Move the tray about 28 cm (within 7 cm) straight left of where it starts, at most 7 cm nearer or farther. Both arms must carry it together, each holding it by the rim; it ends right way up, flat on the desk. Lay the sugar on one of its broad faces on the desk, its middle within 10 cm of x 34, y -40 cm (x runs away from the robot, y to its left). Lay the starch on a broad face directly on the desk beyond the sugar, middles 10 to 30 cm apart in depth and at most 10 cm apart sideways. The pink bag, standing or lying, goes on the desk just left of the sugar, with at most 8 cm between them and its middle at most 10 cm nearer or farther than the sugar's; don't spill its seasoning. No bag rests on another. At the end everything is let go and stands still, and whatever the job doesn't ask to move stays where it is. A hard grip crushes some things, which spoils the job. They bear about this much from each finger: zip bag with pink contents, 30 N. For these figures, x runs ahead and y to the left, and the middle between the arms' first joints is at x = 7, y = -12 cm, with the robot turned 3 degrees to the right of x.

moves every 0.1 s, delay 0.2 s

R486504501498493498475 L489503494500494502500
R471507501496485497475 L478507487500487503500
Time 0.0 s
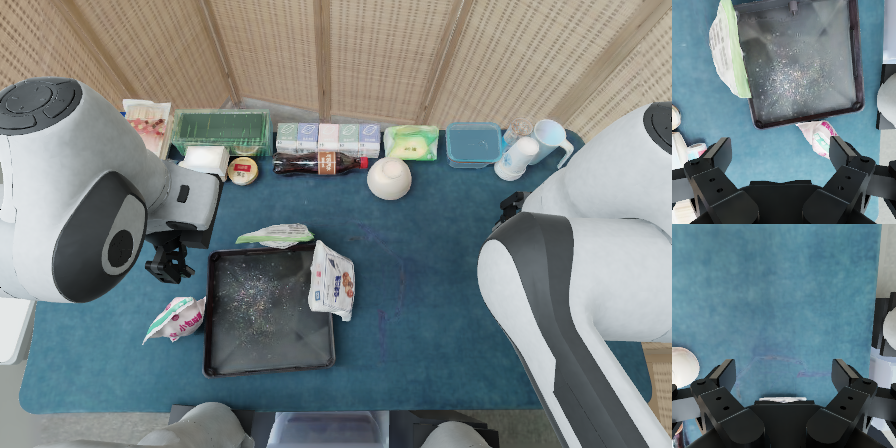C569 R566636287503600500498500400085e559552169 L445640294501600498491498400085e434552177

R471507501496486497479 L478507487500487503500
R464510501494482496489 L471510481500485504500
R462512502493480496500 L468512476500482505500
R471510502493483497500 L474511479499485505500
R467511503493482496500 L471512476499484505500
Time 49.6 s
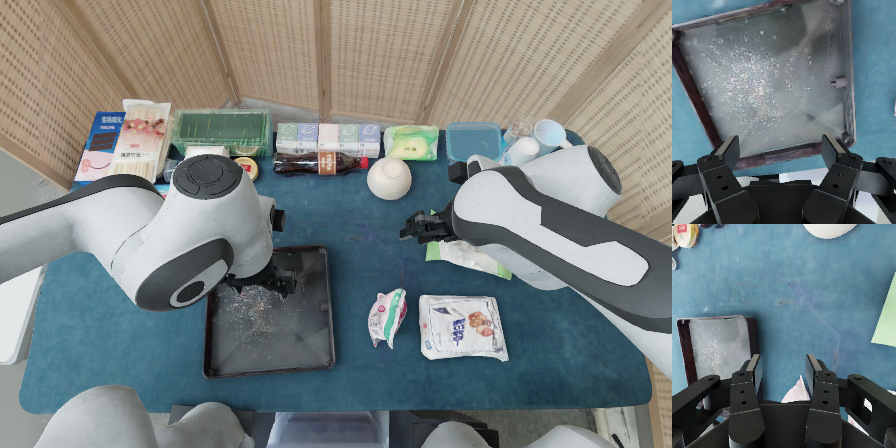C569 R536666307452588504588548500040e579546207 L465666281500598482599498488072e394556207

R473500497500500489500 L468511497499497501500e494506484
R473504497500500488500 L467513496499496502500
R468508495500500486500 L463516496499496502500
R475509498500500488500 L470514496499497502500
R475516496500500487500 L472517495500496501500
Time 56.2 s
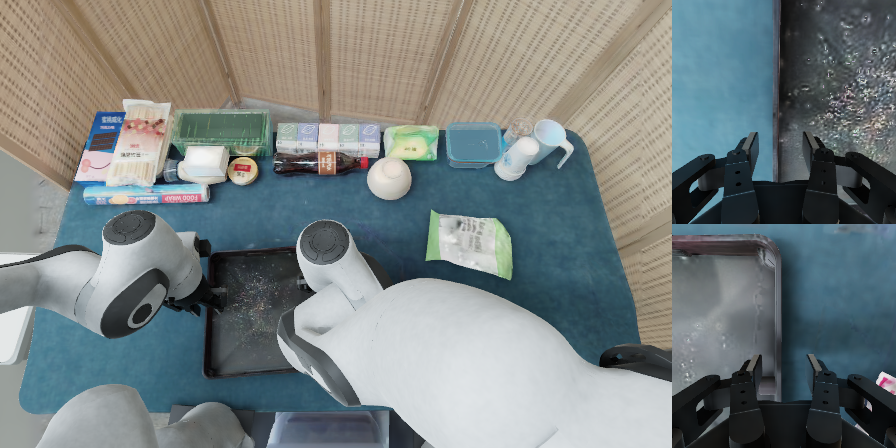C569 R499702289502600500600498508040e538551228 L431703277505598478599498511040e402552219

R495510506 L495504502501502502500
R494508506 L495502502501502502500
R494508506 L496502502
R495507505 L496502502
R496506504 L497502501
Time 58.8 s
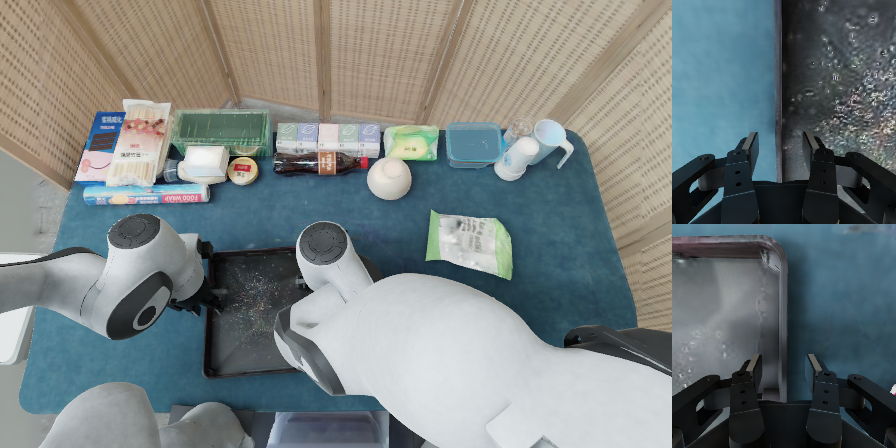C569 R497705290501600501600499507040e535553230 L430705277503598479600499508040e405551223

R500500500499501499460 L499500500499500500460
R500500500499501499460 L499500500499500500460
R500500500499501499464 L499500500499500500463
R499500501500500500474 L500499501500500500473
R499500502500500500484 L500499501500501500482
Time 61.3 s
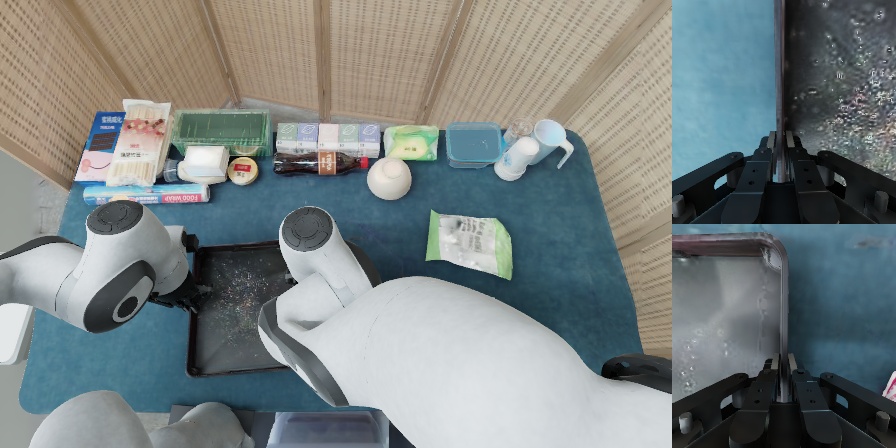C569 R489694291500600499600500508006e538551226 L422695278500597477600502509007e400553209

R464502500 L464496501
R462506501 L461497501
R459507501 L458498502
R453507502 L452498502
R462507501 L461498502
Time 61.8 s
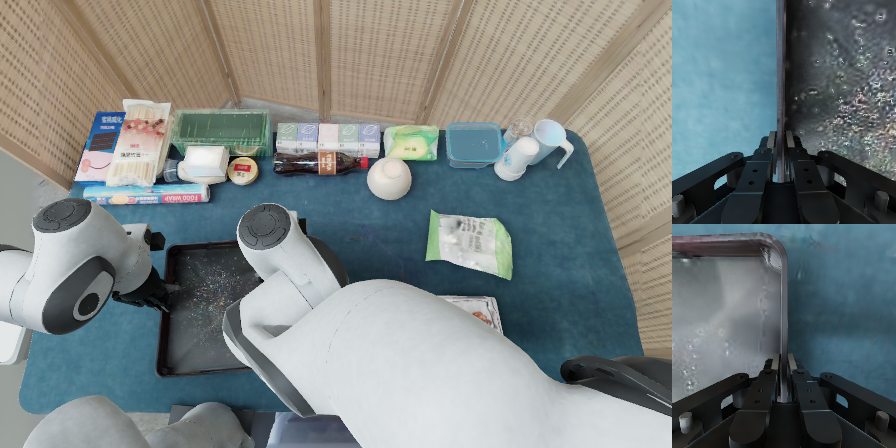C569 R475692291500600500600500508006e533553226 L408694278502597478600500509007e398555202

R459507500 L458498501
R457508500 L456498501
R452507500e475517513 L451499501
R461507499e480515512 L460499501
R459508500 L458500502
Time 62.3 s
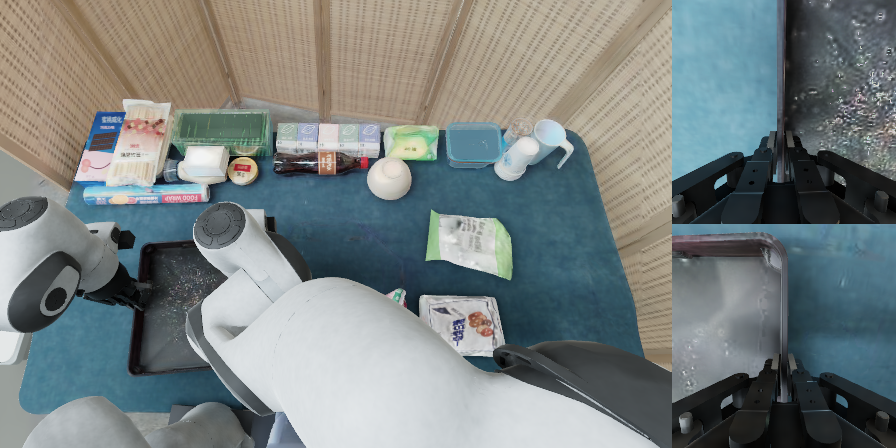C569 R460692292500600501600500508006e526556228 L393694278503597478600500510007e396556201

R459508502 L458500504
R455507503 L454500505
R464507503 L463500505e494503505
R462509503500501497494 L461501505e492504505
R460510502500501497494 L459503505
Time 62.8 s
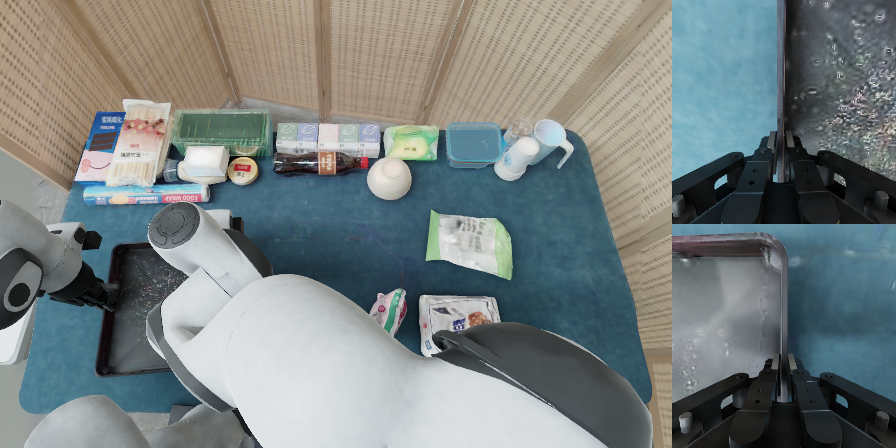C569 R445692292499600500600501508006e520561231 L378693278503597477600499510007e394557202

R457510501500501497494 L456504505
R463510501501501497494 L462503504
R472518500501501497494 L471511503
R483523500501501497494 L482517503
R490527501501501497494 L489522503
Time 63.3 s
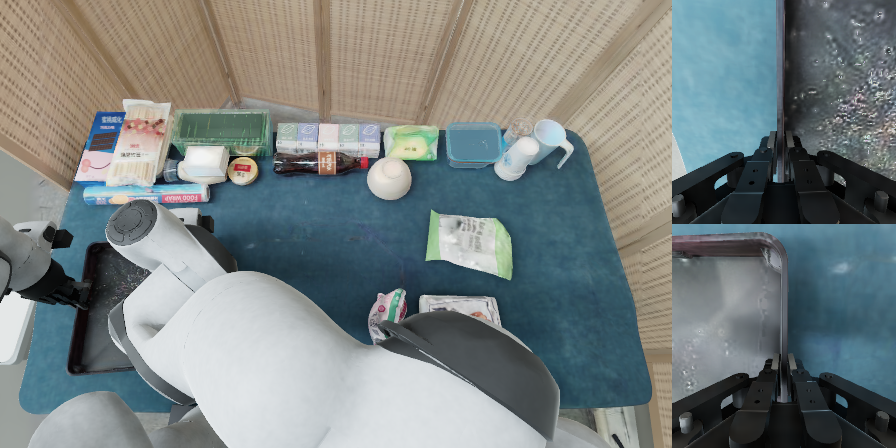C569 R431694292499600499600501508006e512568233 L364694279502597477600501510007e391559204

R494525502501501497494 L493523503
R495522502 L494521503
R495519502 L494518503503500499494
R495517502 L494517503503500499494
R495517502 L494516504503500499494
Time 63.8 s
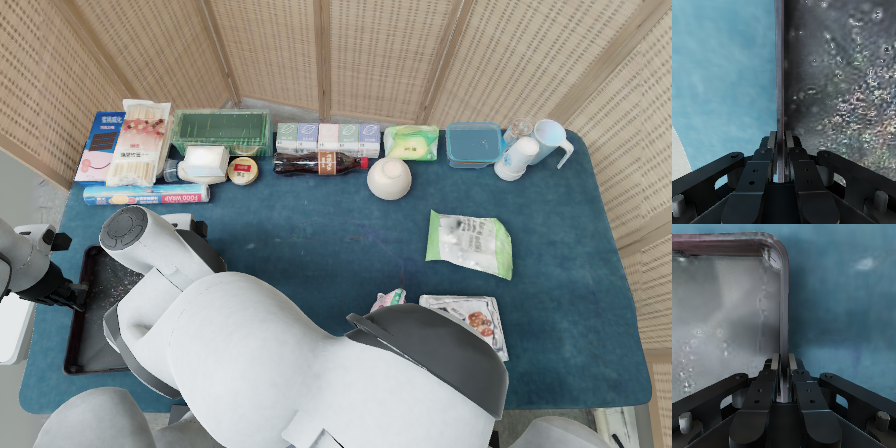C569 R429700292501600499600500508006e508572235 L362699279501597476600500508006e387561207

R496517502 L495516504503499499494
R496516502 L495516504503499499494
R497514502 L496513503503499499494
R498511502 L497511503503499499494
R499509501 L498509503503500499494
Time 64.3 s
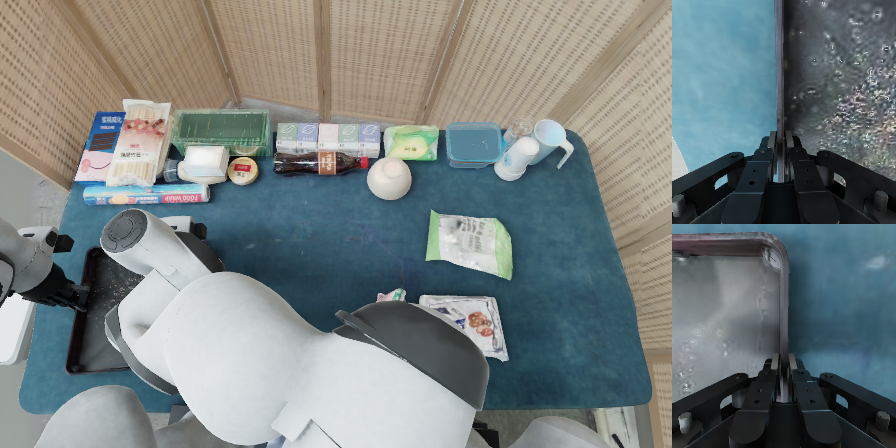C569 R428703292501600499600499508006e507574235 L361703279502597476600500508006e384563207

R499508501 L498508502503500499494
R499508501 L499507502503500499494
R500507501 L499507502503499499494
R500505501 L500507502503499499494
R501503501 L500505502
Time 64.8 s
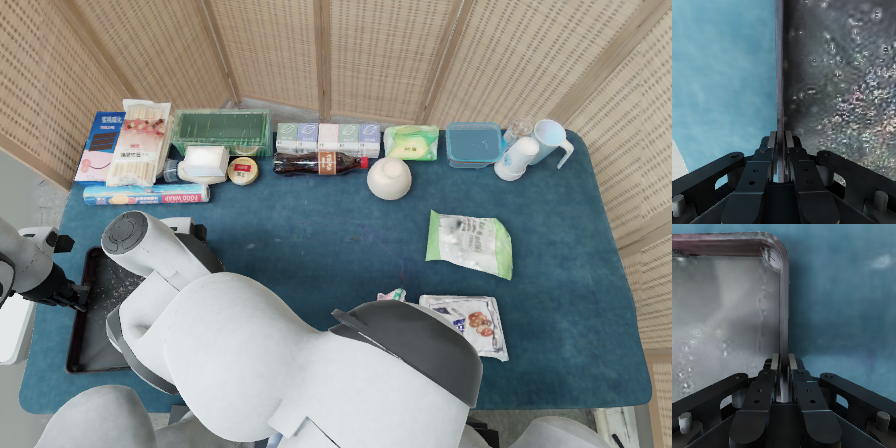C569 R427704292501600499600499507007e506575236 L360703279501597476600500508006e383564207

L500503501
hold
hold
hold
hold
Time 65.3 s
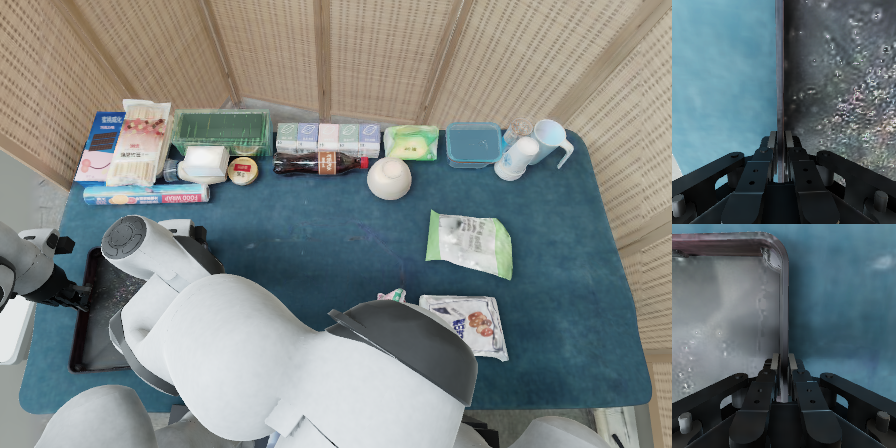C569 R427705292502600501600498507007e506575236 L360705279502598478600499508006e382566206

R501500500500500500540 L500499501501499500540
R501500500500500500540 L500499501501500500540
R501500501500500500540 L500499500501500500540
R500499501500499500532 L501500496499502500533
R499497501500499501523 L502500495498502500524
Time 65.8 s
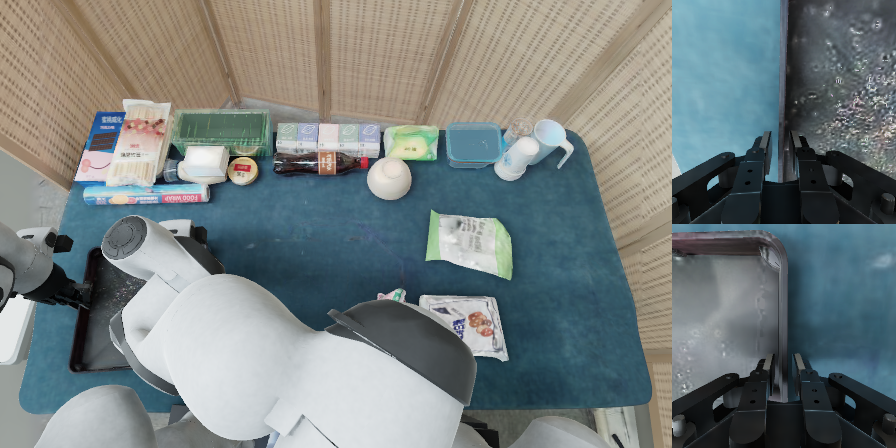C569 R428706292502600500600498506031e505576236 L359705281502598480599500510031e382566206

R499496502500499501514 L503500496498502499515
R499496502500499501505 L504500496498502499506
R499496501 L503500496
R500497501 L503500495
R500497501 L502500496
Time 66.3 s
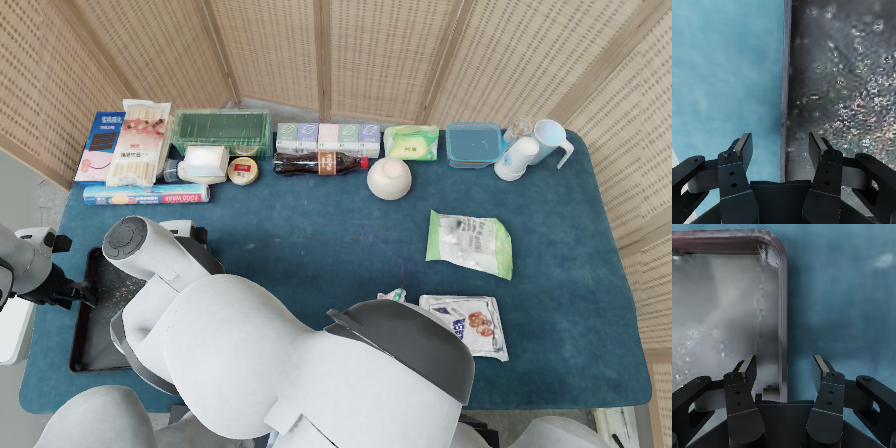C569 R427706292502600500600498506050e505576236 L360705281502598480600500510050e382566206

R501498500 L501500497
R501498500
hold
hold
R501500498
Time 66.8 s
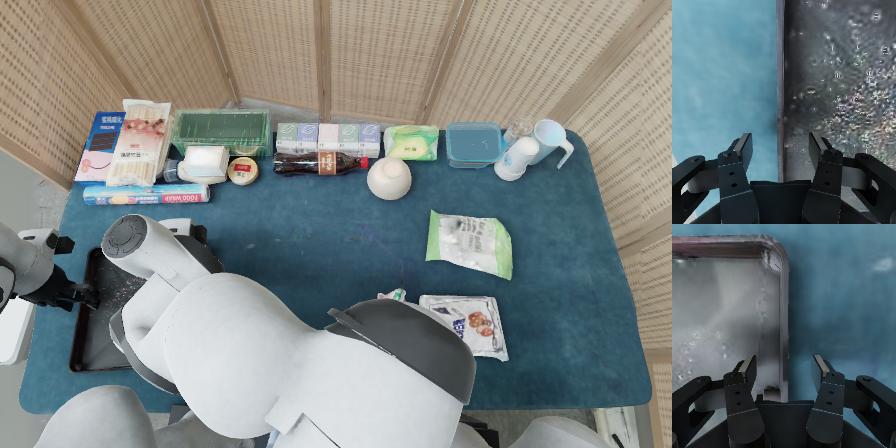C569 R427705293502600501600498507050e506575236 L360705280502598479600500508050e382566205

R501500498
R501476498 L500475500
R501452498 L500450500
R502429497 L499429499
R503415497 L496420495499500503500
R505435497 L496444492498501504500
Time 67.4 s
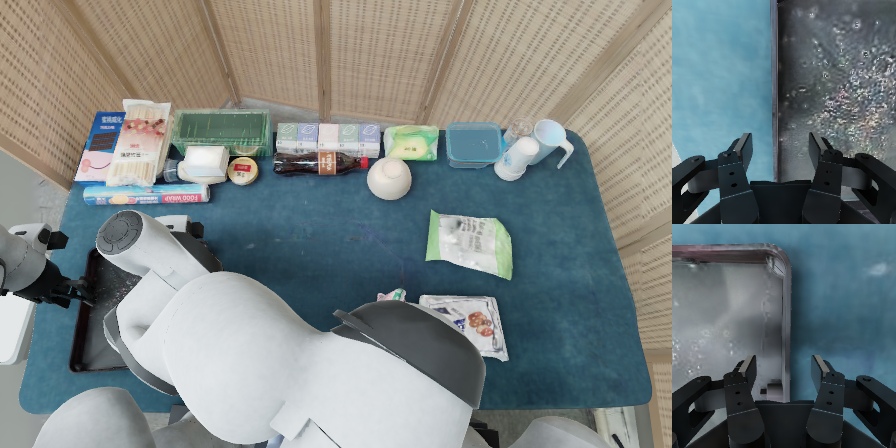C569 R426693293500600500600500507050e509571234 L361691282505598481600496509050e387562202

R506462498 L498472491497501503500
R507489498 L501494493
R508506499500500497500 L503502495
R507510499500500496500 L502502498
R505508500500500497500
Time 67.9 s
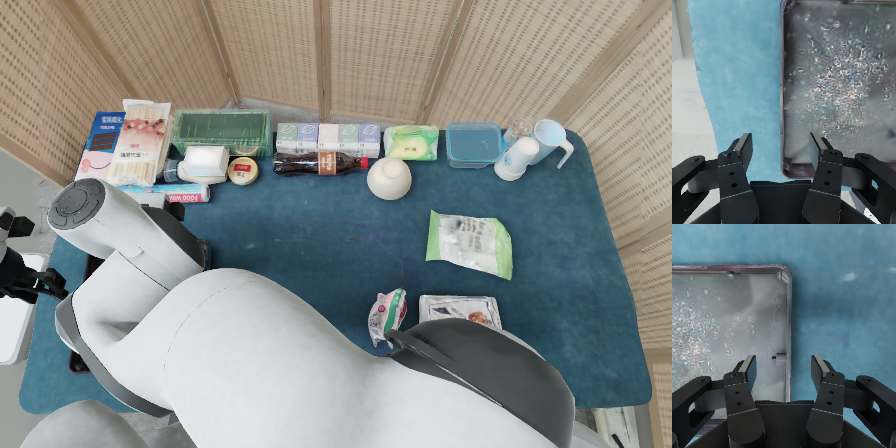C569 R426678293499600500600501507050e515564231 L360680280502598479600499508050e397556198

R502505501
R500502502
hold
R498499501
R497499500
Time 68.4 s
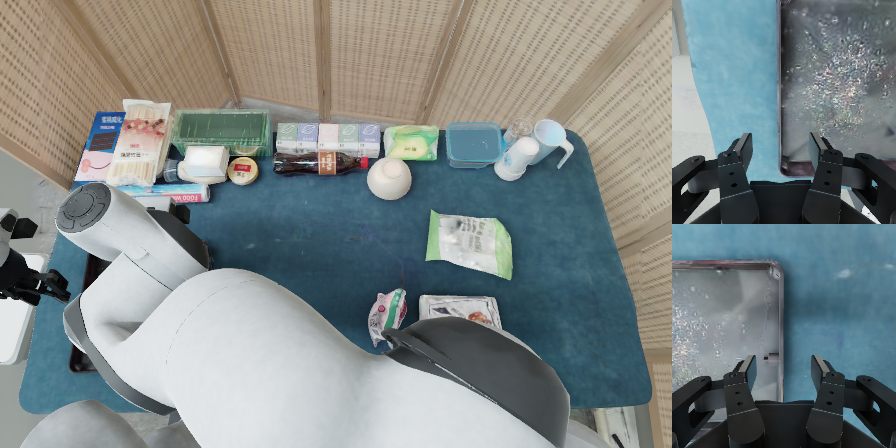C569 R428681292501600499600499508050e515565231 L360680279503598478600499508050e398556198

R497499500 L499500502
R497499501 L499500502
R498499501 L499500503
L499500502
hold
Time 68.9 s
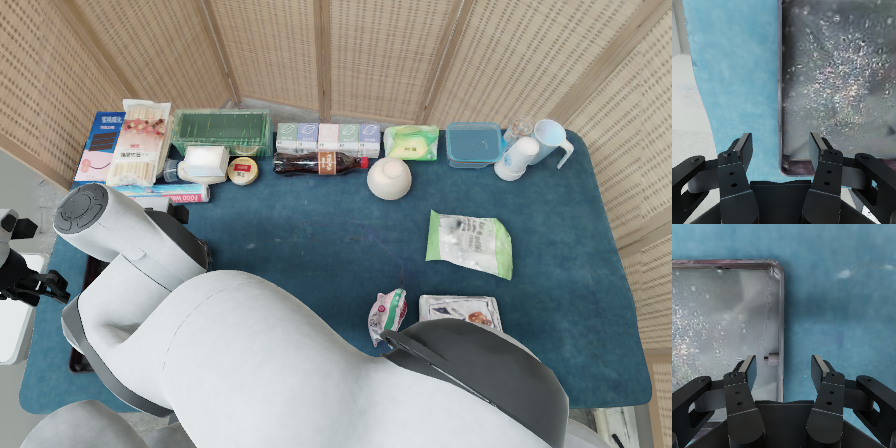C569 R427680292501600500600499508050e514565231 L360680279502598478600500508050e398555199

hold
hold
hold
hold
hold
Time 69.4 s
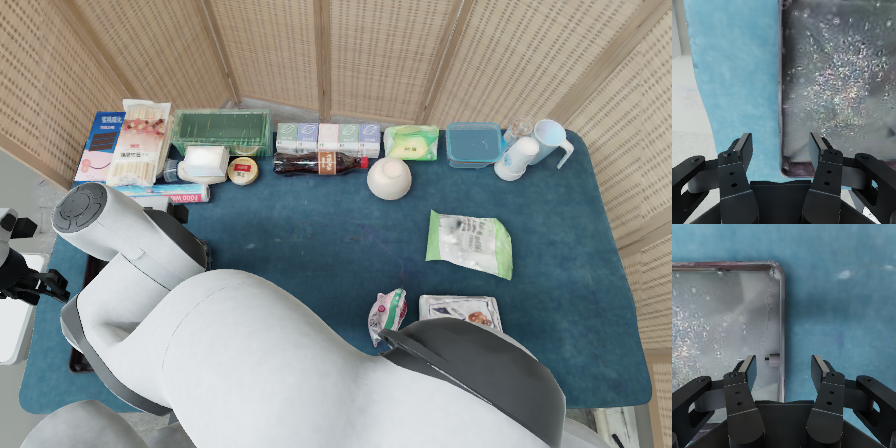C569 R427681293502600500600498507050e514565231 L360680280502598478600500508050e398555199

hold
hold
hold
hold
hold
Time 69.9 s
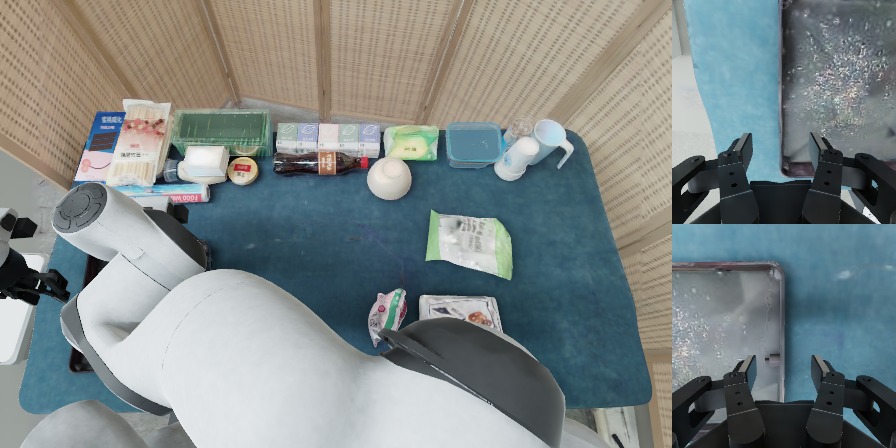C569 R427681293502600500600498507050e514565231 L360680280502598478600500508050e398555199

hold
hold
hold
hold
hold
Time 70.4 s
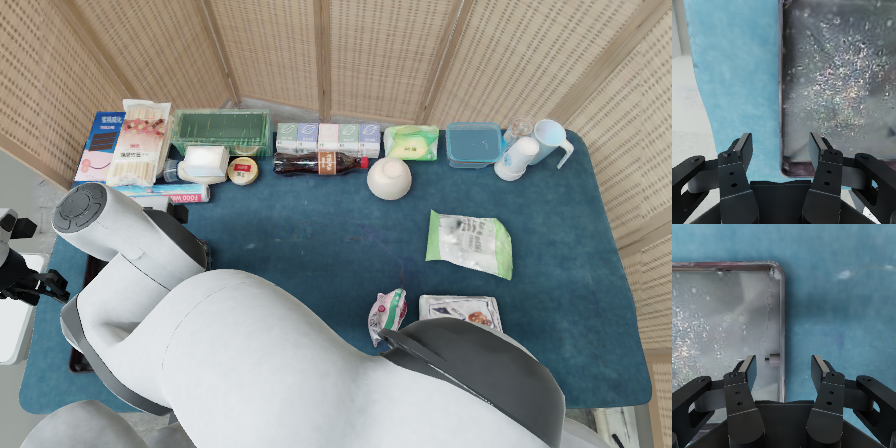C569 R427681293502600500600498507050e514565231 L360680279502598478600500508050e398555199

done
